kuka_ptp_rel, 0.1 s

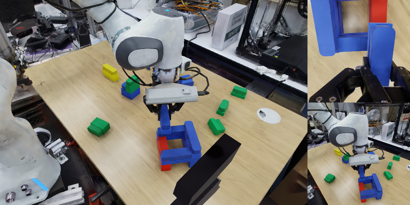R joints -16 -5 2 -149 1 145 -75, 427 -101 122, 1 -1 -100, -87 48 -1, 31. Camera 138 -487 624, 40 62 -68, 84 -54 0

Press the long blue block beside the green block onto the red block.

PTP_REL {A1 -0.38, A2 -0.15, A3 -0.58, A4 -0.27, A5 -0.10, A6 0.03, A7 -0.98}
GRIP(0.1)
